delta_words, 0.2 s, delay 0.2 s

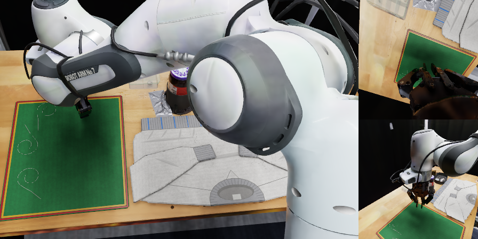R -191 755 554, 1 100 3, 46 2 -89, 19. Camera 856, 6 81 58, 100 -8 0

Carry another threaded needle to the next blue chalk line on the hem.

R left 46 down 16 away 14 tipnear 2 ccw 23 open 1
